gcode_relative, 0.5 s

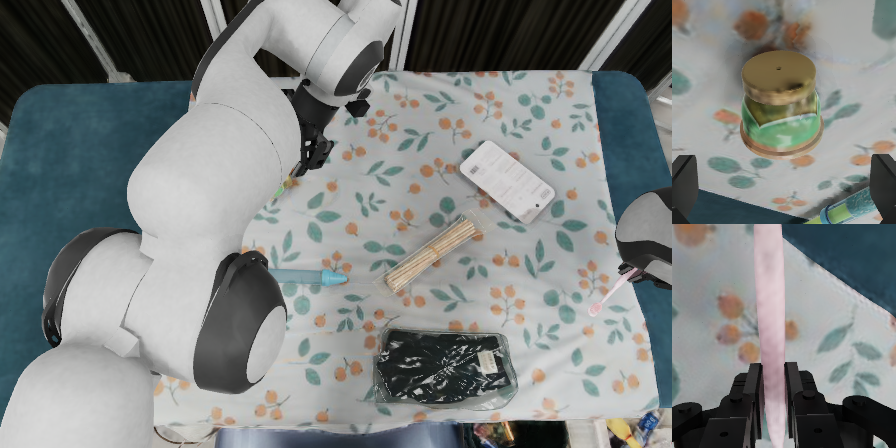R 427 -488 109, -1 0 -100, -75 -67 0, 11. L 643 95 106, -32 48 -82, -83 -56 0, 81. Camera 211 0 863, 37 0 -93, 1 -100 0

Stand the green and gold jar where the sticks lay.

T1 G91 G1 X0.0 Y0.0 Z0.0 A0.0 B0.0 C0.0 S0.1
T2 G91 G1 X-9.4 Y20.0 Z-47.8 A0.1 B0.6 C2.1 S81.0
